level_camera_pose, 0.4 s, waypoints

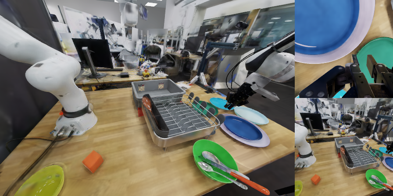R 550 377 486, -37 93 -3, -91 -36 18, 22. Camera 469, 1 55 84, 100 -2 0
R637594372463593497409464518022

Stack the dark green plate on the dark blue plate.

R643599385459591510412458523021
